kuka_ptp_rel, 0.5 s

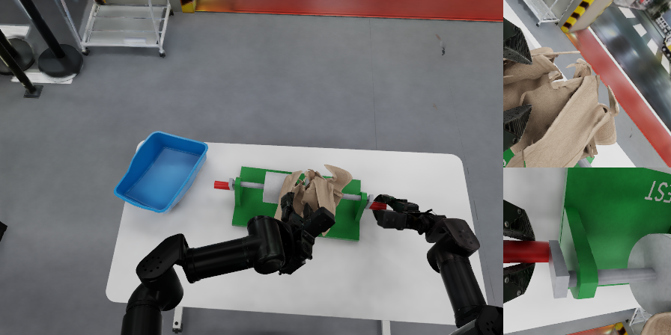R joints -40 -55 48 -61 4 -14 39, 585 -388 49, 53 36 -76, 84 -12 53, 27. L joints -67 8 -80 -92 81 50 69, 553 -119 192, 84 -14 -53, -44 -75 -49, 51. Camera 79 2 1354, 45 2 -89, -1 -100 -2

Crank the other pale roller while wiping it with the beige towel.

R: PTP_REL {A1 -9.77, A2 5.74, A3 0.67, A4 11.84, A5 1.96, A6 -3.80, A7 6.01}
R: GRIP(0.0)
L: PTP_REL {A1 0.65, A2 -1.11, A3 -0.90, A4 1.22, A5 -1.74, A6 -1.37, A7 -0.31}
L: GRIP(14.8)
